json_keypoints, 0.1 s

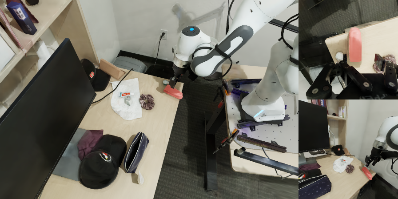R 444 -52 114, 7 2 -100, 46 89 5, 67. Camera 515 592 978, 6 -52 -85, -99 -11 0
{"arm": {"points": [436.2, -54.1, 233.8, 424.4, -90.5, 112.0, 464.3, -13.7, 116.1]}}

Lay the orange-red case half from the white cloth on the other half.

{"done": true}
